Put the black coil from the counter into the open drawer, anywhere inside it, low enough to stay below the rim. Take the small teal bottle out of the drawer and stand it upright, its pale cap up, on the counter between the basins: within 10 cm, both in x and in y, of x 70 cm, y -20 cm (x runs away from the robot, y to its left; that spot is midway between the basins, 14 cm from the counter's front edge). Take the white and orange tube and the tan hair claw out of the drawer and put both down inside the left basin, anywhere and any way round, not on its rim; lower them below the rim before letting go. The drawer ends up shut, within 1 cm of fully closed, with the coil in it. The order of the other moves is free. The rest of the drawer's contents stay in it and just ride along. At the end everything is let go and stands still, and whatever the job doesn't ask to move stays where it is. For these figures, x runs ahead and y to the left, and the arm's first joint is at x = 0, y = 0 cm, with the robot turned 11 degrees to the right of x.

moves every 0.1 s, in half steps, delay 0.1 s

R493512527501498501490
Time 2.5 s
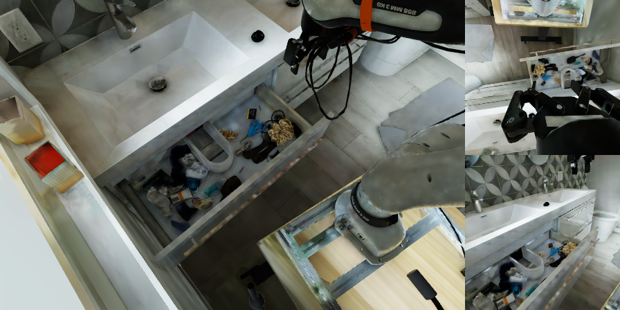C564 R547646385504600494416500446088e608561289

R485526552504498504490
R480536576506496506492
R486532568
R486534574503496503500
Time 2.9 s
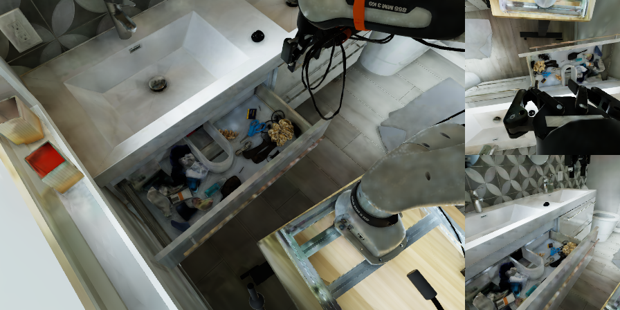C564 R544650391502600496416500445078e606559292

R485530583504494501500
R481530596506494503500
R486522579504494501500
R488524583504494501500
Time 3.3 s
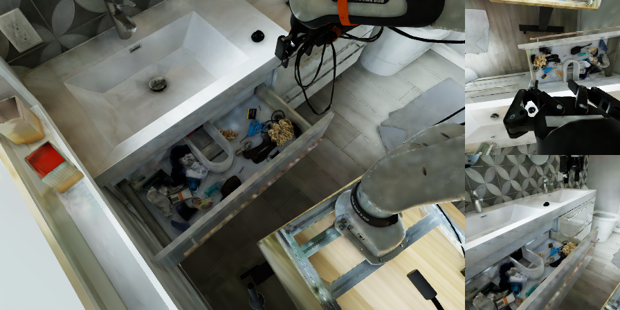C564 R542654399500600499417499444078e602557299

R485526589506494503500
R483530599507494504500
R488524581504496501500
R486528582504496501500
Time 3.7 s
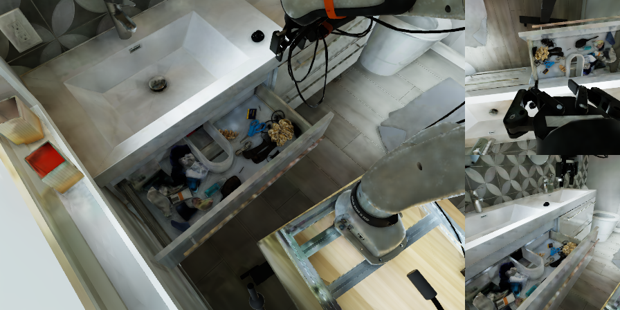C564 R539660410498600502418499442078e596556309

R480528588506494503500
R479532598507494504500
R485526581504496504500
R483528582503496506500
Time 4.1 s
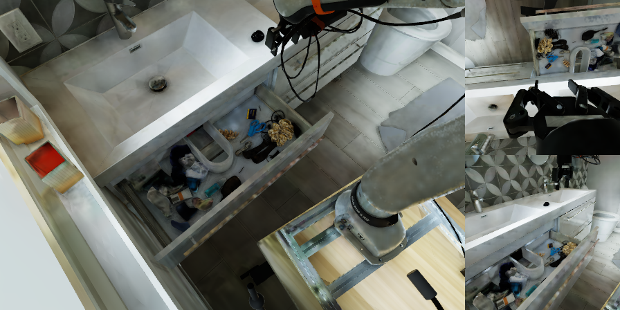C564 R537664419497600505419500441078e592556317

R478530588503496506500
R475532596504494507500
R479526581503496506500
R479530584504496504500
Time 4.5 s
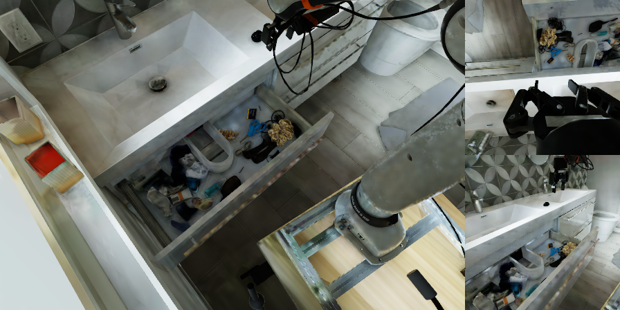C564 R534669431494600508420500440078e586557327

R476532589506496506500
R473534598506494506500
R479526581503496506500
R478530585503496506500
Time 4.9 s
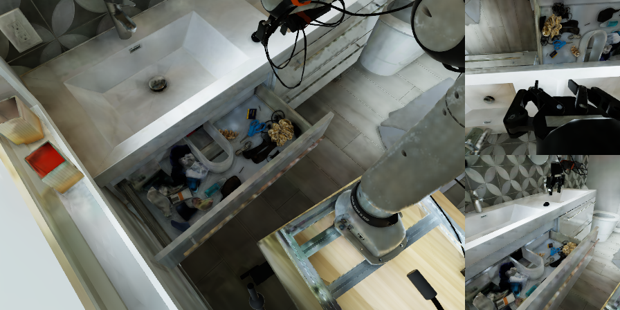C564 R530674441492599510421500438078e581560335

R473530589506496506500
R471532595506494506500
R476528581504496504500
R476526575503496506500
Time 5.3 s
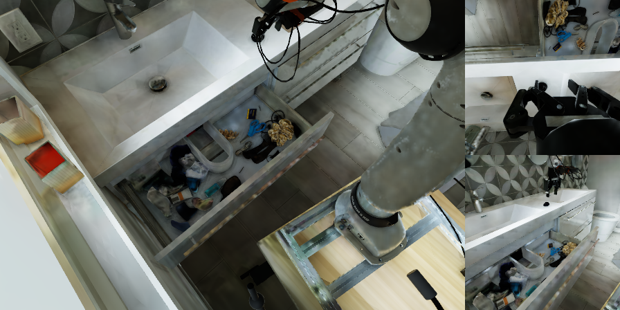C564 R527679451490599513422501437078e576564343

R478522568503496506500
R478518562503496506500
R479514555504496504500
R480512548504496504500
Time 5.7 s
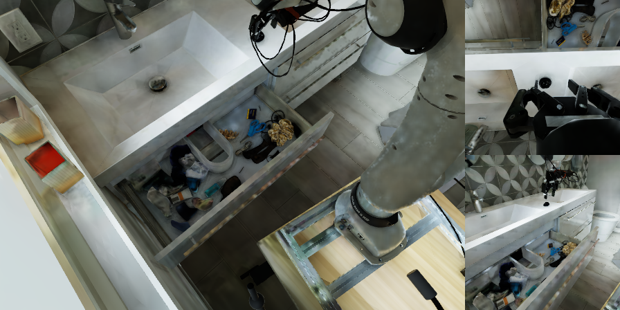C564 R525683458489598514423501436078e573568350

R483510542
R486508537
R486506534
R486506534
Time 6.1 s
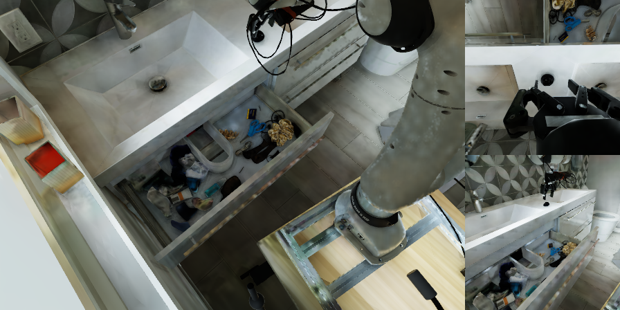C564 R523684462489598515423501436078e571570353

R485506533500498506500
R487504527
R492502523
R493500518
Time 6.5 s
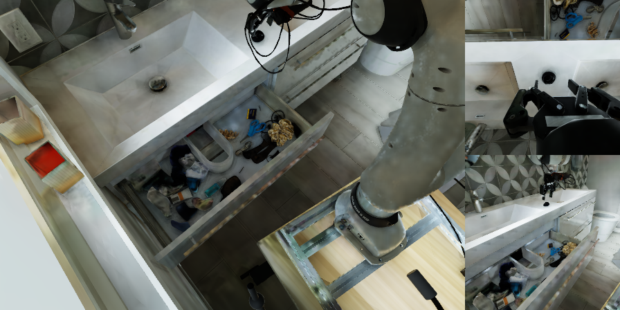C564 R522685465488598515423501436078e570571355

R493498516
R493496513
R493496513
R496498510
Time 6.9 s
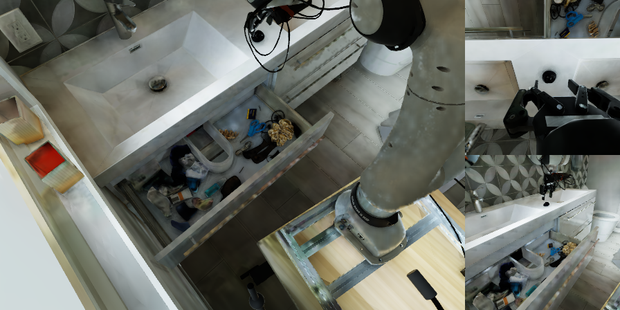C564 R522685466488598515423500436078e570572356

R497500506
hold
hold
hold
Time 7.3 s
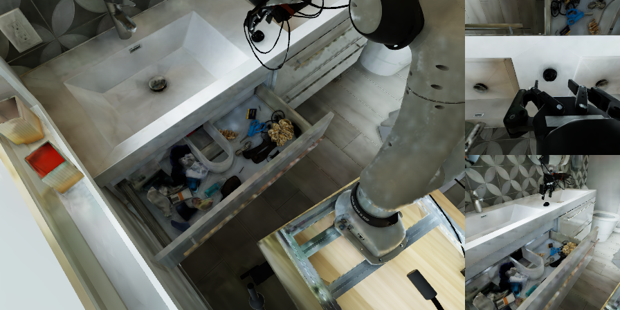C564 R522685467486598516424500435078e570573357

hold
hold
hold
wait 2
R501524504
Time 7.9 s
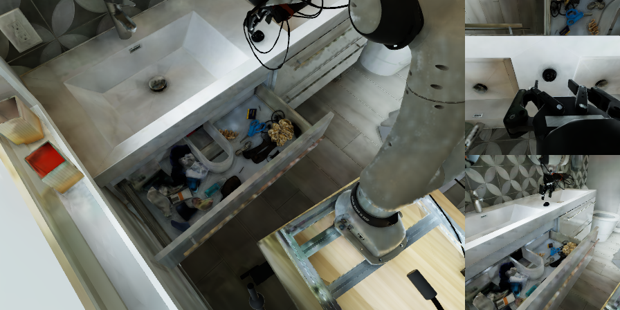C564 R521686467486598515424499435078e570573357

R504550510
R501562513
R497566517
R493548518
R492530517506500500500
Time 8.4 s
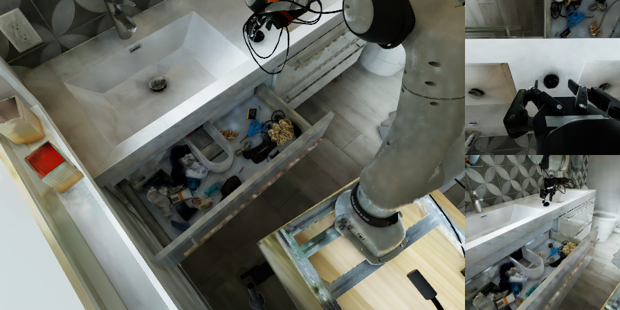C564 R522693467487598513424499435078e569575360

R494514514507500501460
R496504513507500501460
R497500511507500501460
R497500508504500501460
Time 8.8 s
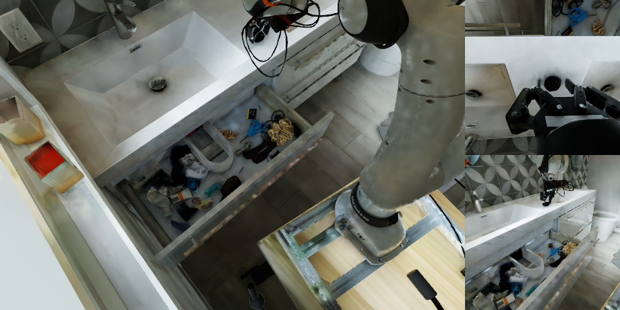C564 R522696467487598513424499435061e568577361

R497500508504500501460
R497502508504500501460
R499502507504500501460
R499504504503500500461
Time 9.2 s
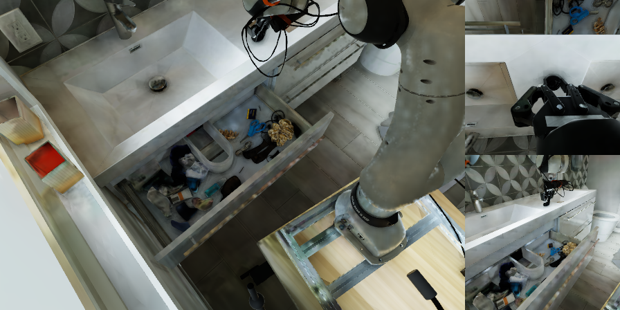C564 R521696468487598514424499435040e568577361

R501504501501500501461
R500502500500500500461
hold
hold
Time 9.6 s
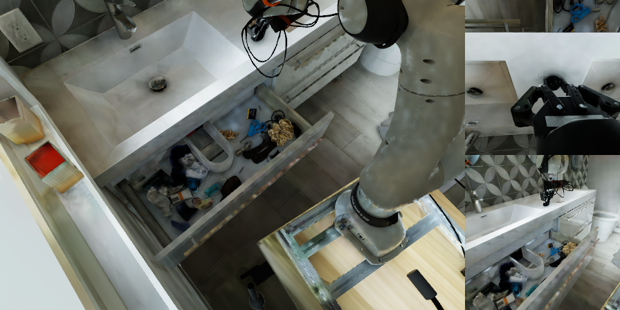C564 R521696469486598515424500435040e568577361

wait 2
R508474480
R515448465
R522420446
R528398429
R527414433
R524440442
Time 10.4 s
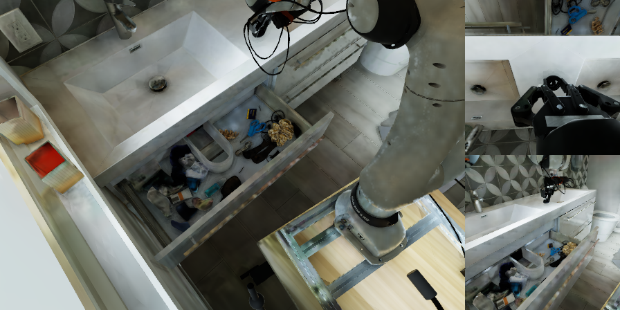C564 R522688466485597517424499435039e570573357

R521468456
R517486466497500494490
R513494479
R508494489
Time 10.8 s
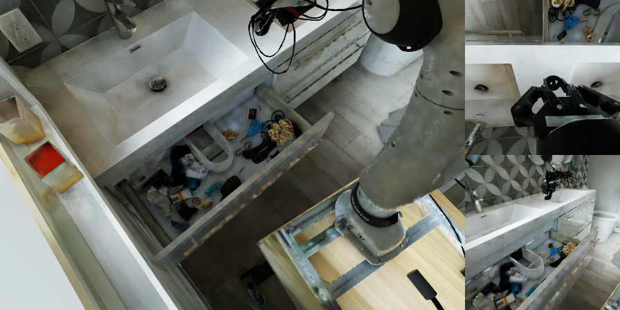C564 R524683461485598516425499434039e573569352

R506494497
R503494503
R501496504
R499498504
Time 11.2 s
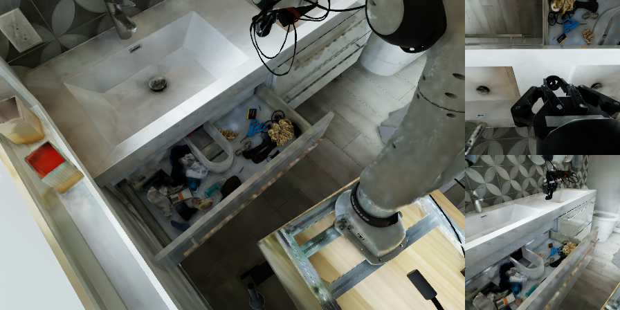C564 R525682459487598515424500435039e574568350

R499500504
R497500503
R497500503
R497500503
R499500504
R499500504
R499500504
R500506475
R501510445
R504514417
R507508425
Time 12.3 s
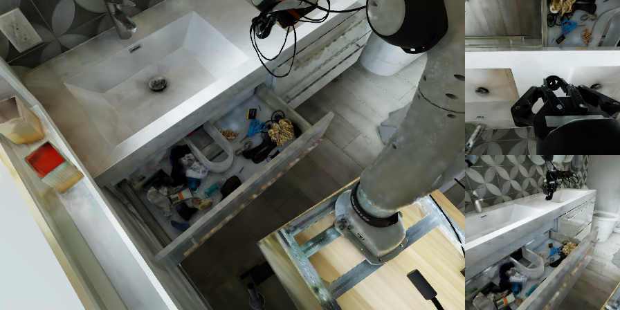C564 R525683456487598514424500435039e574567349

R508506418
R511504412
R511508401
R510506419
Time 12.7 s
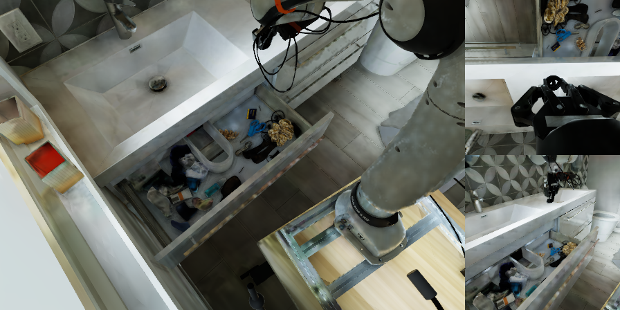C564 R525685446488598513424499435039e576564343

R508510415
R507514414506500503490
R505520404506500503490
R505514424506500503490
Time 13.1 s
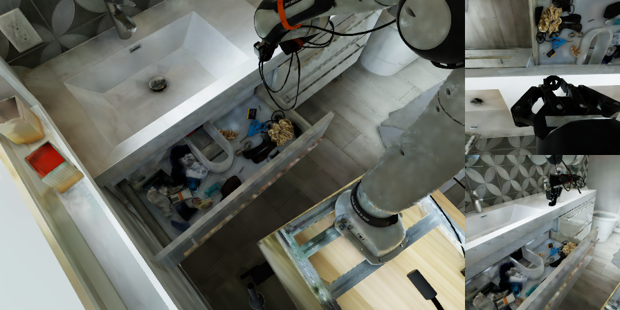C564 R526688434488598513424499435039e578561337

R501526428507500504490
R498536431509500506490
R496552425509500506490
R496542439506500506490
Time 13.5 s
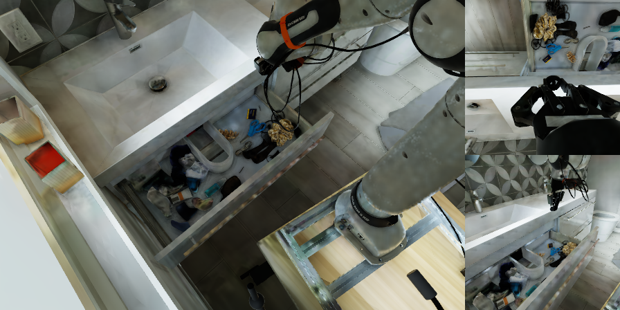C564 R526692424487598515424500435039e580560333

R491550452507502507490
R487560465509502508490
R483578469509502508490
R486568477506500506490
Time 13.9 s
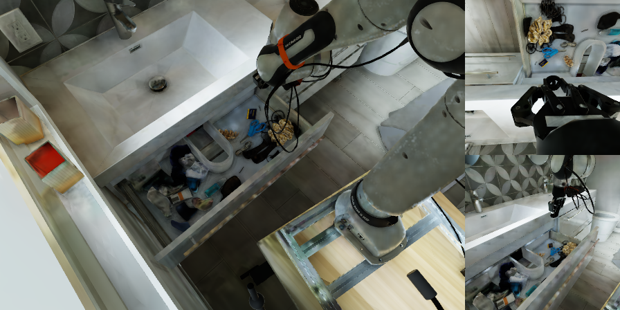C564 R525700416485597517424500435039e578560334

R486578486507500504490
R486582494509498506490
R484592496510498504490
R493576499508498503490
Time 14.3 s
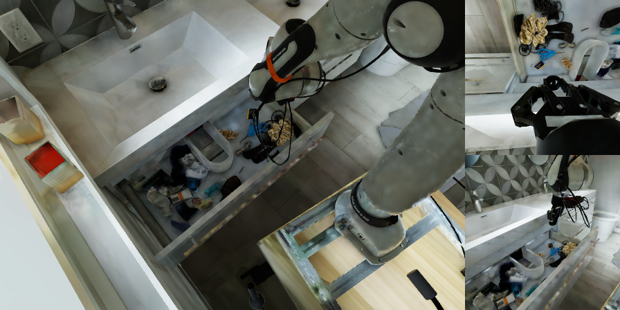C564 R521710412483597519424499435039e572564340

R493582501508500503490
R490584504509500506490
R484592504509500506490
R486576509506500506490
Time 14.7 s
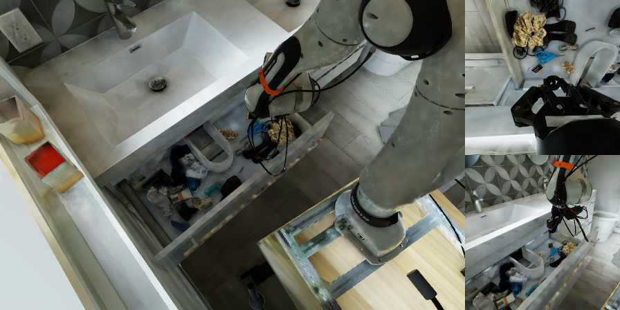C564 R520721409482596521424500435039e567570350

R483582511507500504490
R479584516509500506490
R476594516509498506490
R480578514507498504490
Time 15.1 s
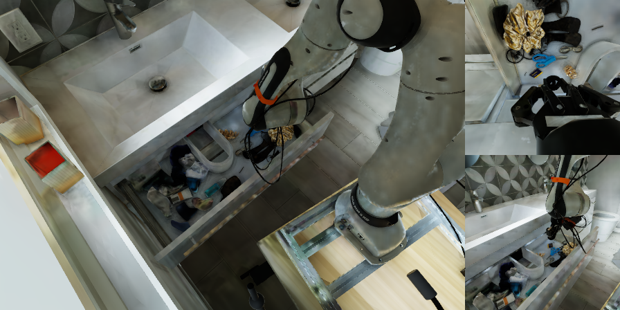C564 R518733409480595523423500436039e564579361

R480582523506498506490
R477584531504500504490
R475590537504500504490
R480574534506500503490
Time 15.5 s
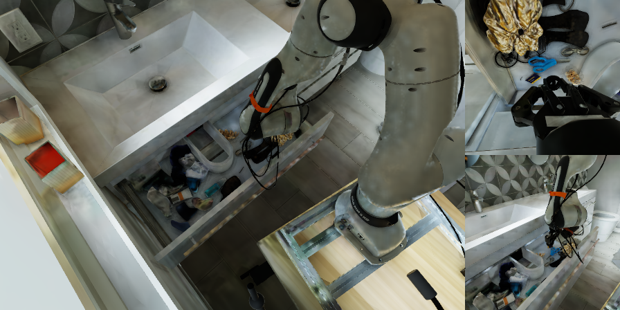C564 R515744409479595523424499435039e560589369

R485576535507500501490
R486580537507498501490
R492564531508498500490
R494548525508498500490
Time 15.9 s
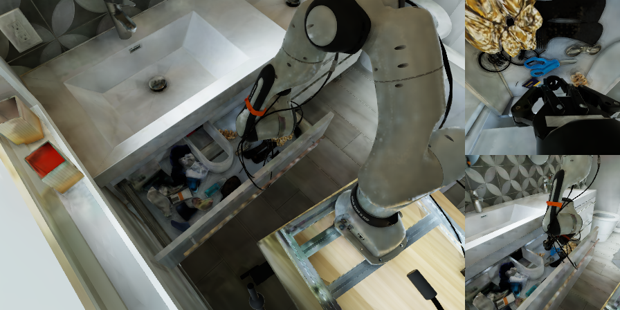C564 R512754412478595523423498436039e558599375

R499530518507498499521
R499516516507498499521
R501506516507498499521
R503504514507498499515
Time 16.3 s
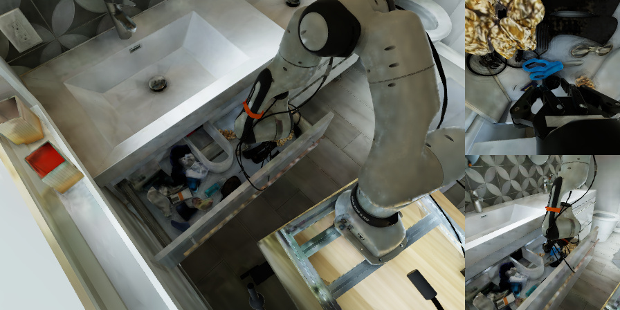C564 R511758413478595523423498436049e556604377

R506504511506498500507
R506504511506498500500
R506504508e496508501
R504504507e496506501
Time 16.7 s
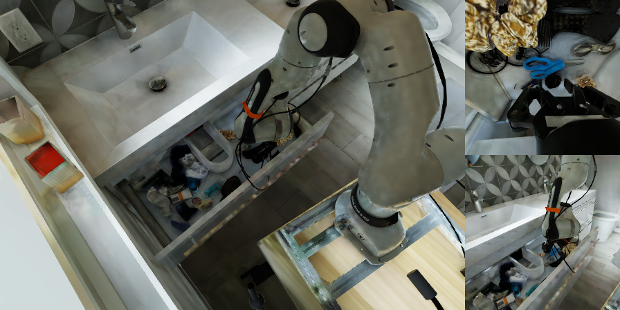C564 R511758414478594525424499435060e556604377

R503504503
hold
R494498497
R494498497
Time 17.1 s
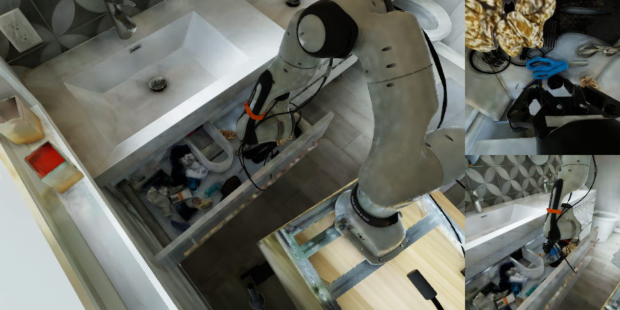C564 R512759415478594526424500435060e556605378

R503456483501496499495
R508414469503490497495
R506410458506476491500
R504414448508464489500
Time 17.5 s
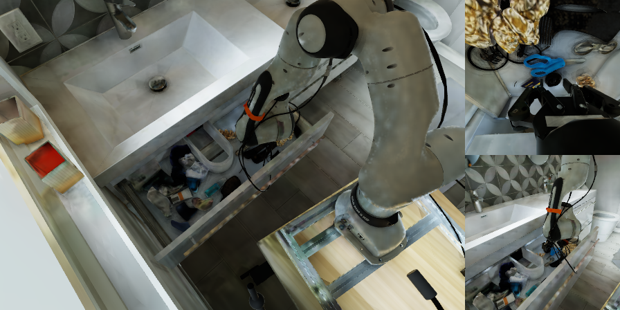C564 R510756414477594527425501433055e555603376

R503434443510454484500
R505452443510448482500
R507464448511446480500
R506468452511446480500
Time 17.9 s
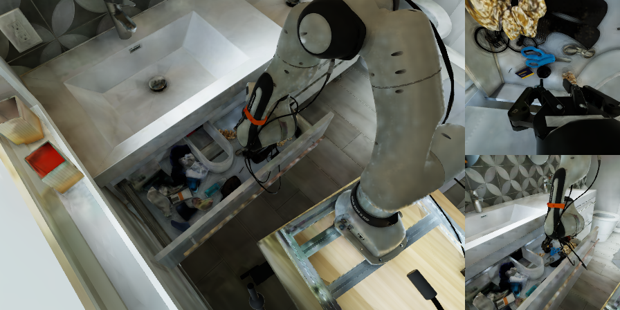C564 R507748409476593528438507422055e553595370

R503468455511446480500
R501466456513446482500
R501466456513446482500
R501466456513446482500
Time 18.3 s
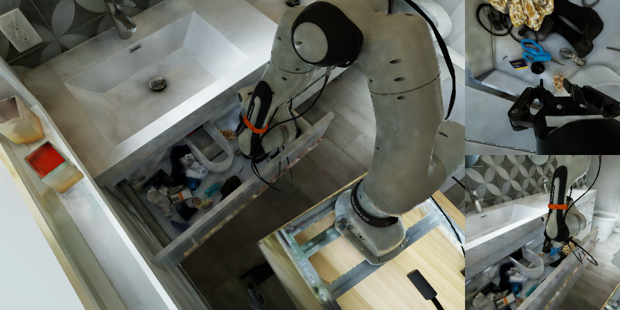C564 R505746403476593528460517410055e549592364

R503480469510456484500
R504492482506468489500
R508500491503478492500
R510506499503484492500e494498492
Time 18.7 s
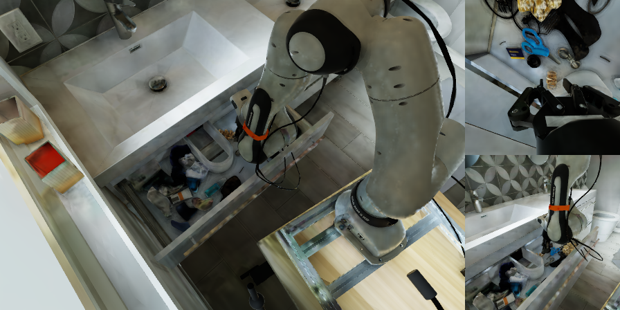C564 R502744398476593528483524405055e545591359

R508512500501486493500e491504494
R504516499501488493500
R499520499500490494500
R497520500500492494500
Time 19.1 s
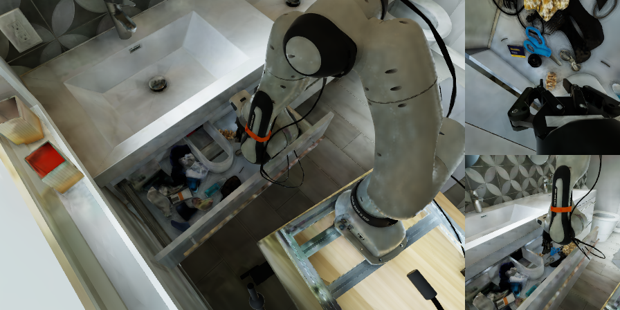C564 R502745399476593528489526404055e544591359

R499514501499494496500
R501510501
R503506503
R506504503
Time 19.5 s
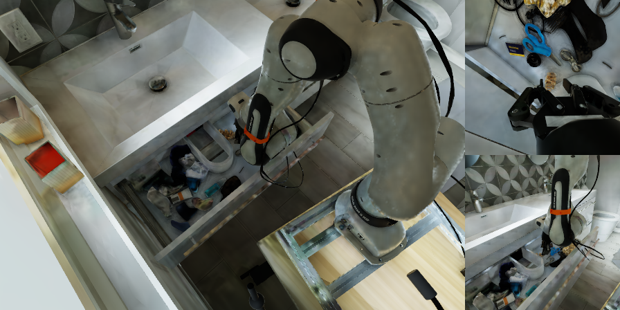C564 R501747399476593528492527404055e543593358

R506504500
R506504500
R506502500
hold
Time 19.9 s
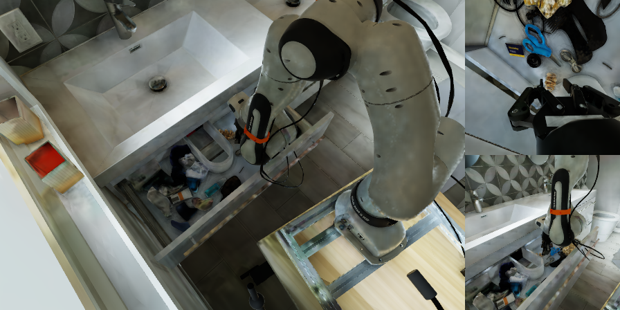C564 R501747399477593527492526404055e543593359

hold
hold
hold
hold
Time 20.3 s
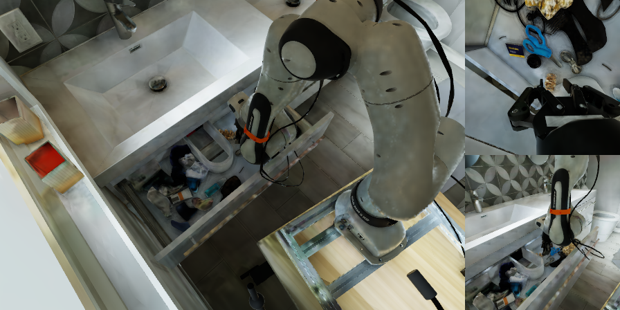C564 R502748399477593527493526404055e543593359

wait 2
R497498497
R497498497
R492518500500500500495
R489540503499502501495
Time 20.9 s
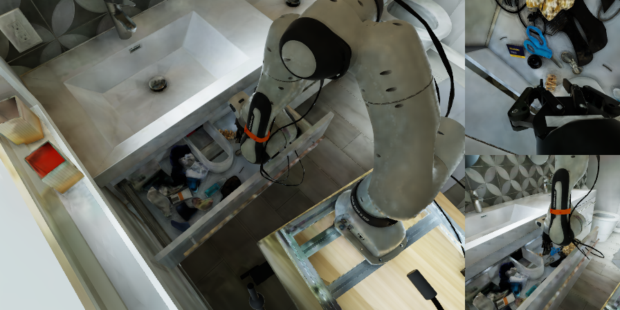C564 R502748399477594527493526404055e543593359

R484552507
R484562510
R486558511
R486550511
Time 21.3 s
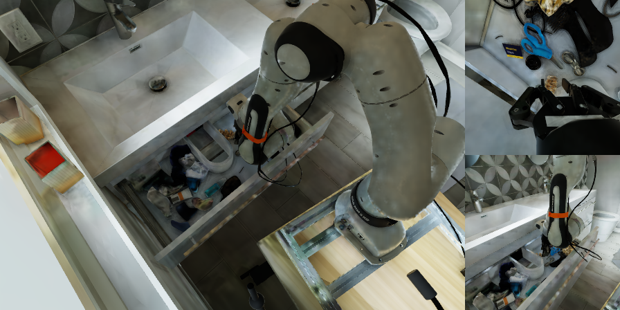C564 R501752400478594526493525404050e541597361

R489536509
R490524507
R493516504
R494512503
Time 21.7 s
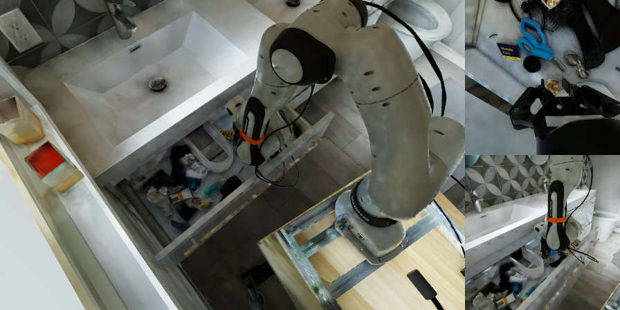C564 R500757401478594526493525403050e540601362

R496510501
R496512501
R497510500503500503460
R497508500503500503460
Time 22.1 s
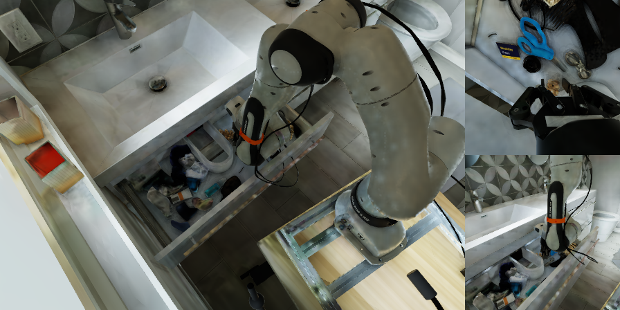C564 R500757401478594526493525403049e539602363

R497504500503500503460
R496502501501500501461
R497502500501500501470
R497502500501500501470
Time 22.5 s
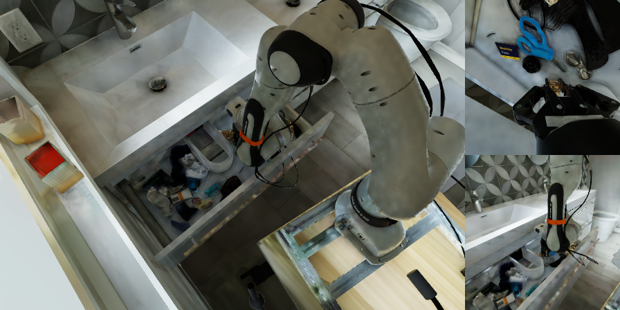C564 R500758401477594527493526404030e539603363

R497502500500500500470
hold
hold
hold
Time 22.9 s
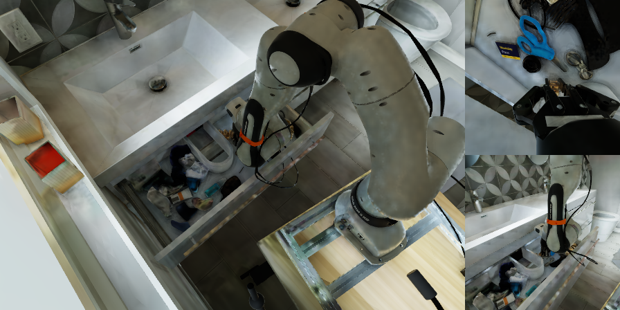C564 R499758401477593527493526404030e539602363

hold
R511456491
R523412483497502497490
R538372467493502496490
R558340450489502492490
R556366452489504492490
R551402457493504493490
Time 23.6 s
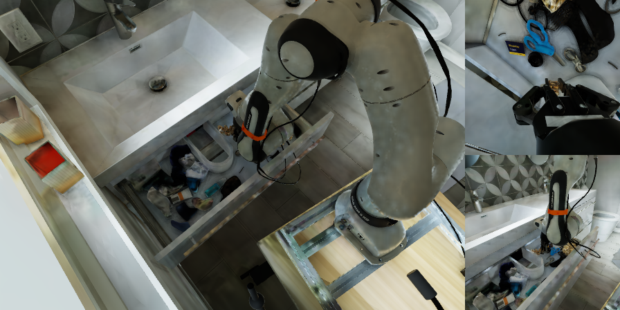C564 R500746400477594526493525403030e543593359

R542442466494504494490
R535472473496504496490
R530484479496504496490
R523486483496504496490
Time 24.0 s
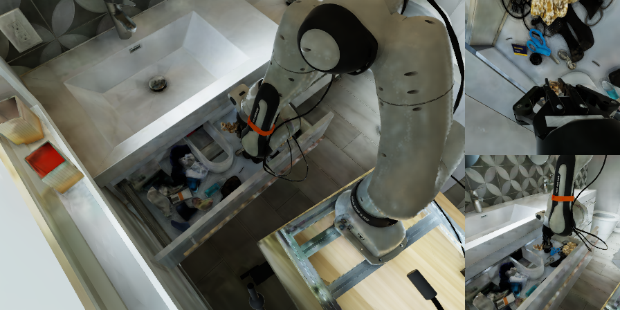C564 R504738397479595524494524403030e549583354

R517484489
R511484494
R506486497
R501494499
